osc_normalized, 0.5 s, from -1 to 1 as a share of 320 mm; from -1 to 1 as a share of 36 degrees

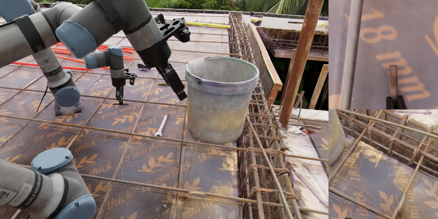R 377 -402 416, 48 1 -88, 0 -100 -1, 88. L 291 257 36, 0 0 -100, -31 -95 0, 8. Camera 156 -966 728, 26 81 -52, 95 -31 0

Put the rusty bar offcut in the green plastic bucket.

[0.000, 0.000, 0.000, 0.000, 0.000, 0.000, -1.00, 0.000, 0.002, 0.038, 0.000, 0.000, 0.000, 1.00]
